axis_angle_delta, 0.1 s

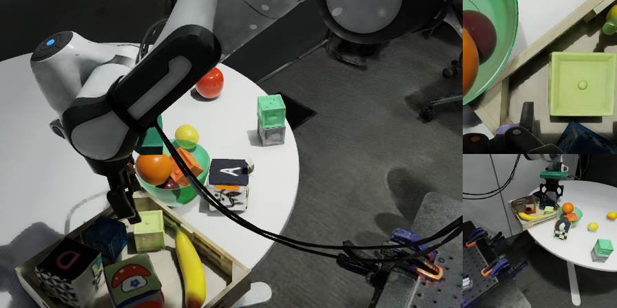R 641 48 104, -18 -14 -97, -61 79 0, 76. Camera 149 545 830, 38 -64 -66, -86 -51 0

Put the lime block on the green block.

position: -0.1 -0.2 -1.3; rotation: -0.95 0.18 -0.24 0.8; gripper: 7.7
